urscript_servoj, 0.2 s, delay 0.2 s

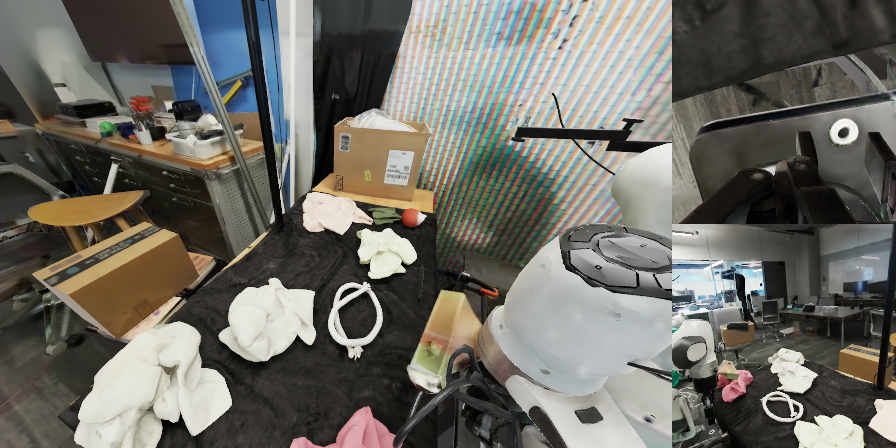R joints 44 0 9 -169 5 164 -127, 184 236 45, -9 -5 -99, -9 -99 6, 27. Camera 330 459 481, 41 -71 -57, -86 -52 3
servoj([0.7626, 0.0023, 0.1502, -2.9476, 0.0956, 2.8703, -2.2237])
rq_move(170)

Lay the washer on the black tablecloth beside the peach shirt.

servoj([0.8062, 0.0631, 0.0631, -3.0379, -0.1263, 3.1113, -2.0508])
rq_move(171)
